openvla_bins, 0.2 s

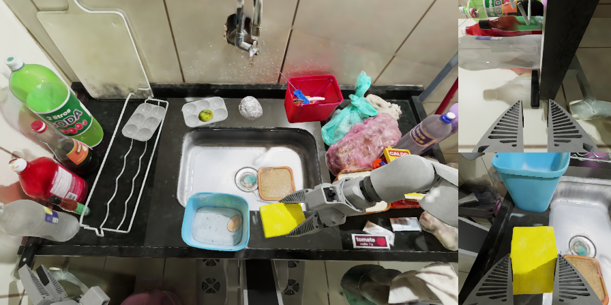R 168 187 700, -55 43 71, -13 -89 44, 85. L -509 311 635, -73 -61 30, 1 44 90, 49. Camera 735, -1 -44 -90

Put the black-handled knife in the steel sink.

128 118 111 128 127 128 168 119 120 132 128 128 128 106
